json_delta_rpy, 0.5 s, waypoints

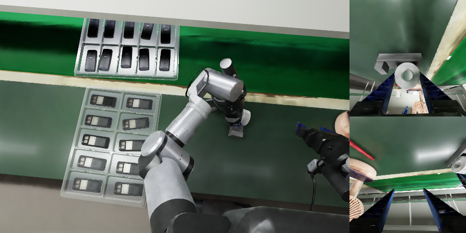R 332 -205 149, 57 -7 -82, 12 99 1, 81. L 375 7 55, -6 -45 -89, 99 -14 0, 63. Camera 126 251 876, 26 2 -96, 9 -100 0

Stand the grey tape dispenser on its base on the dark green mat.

{"right": {"rotation": {"roll": 0.0, "pitch": 0.0, "yaw": -0.1}, "grip": 0.79}, "left": {"position": {"x": -0.5, "y": 7.5, "z": -15.0}, "rotation": {"roll": -14.7, "pitch": 2.6, "yaw": 0.3}, "grip": 0.22}}
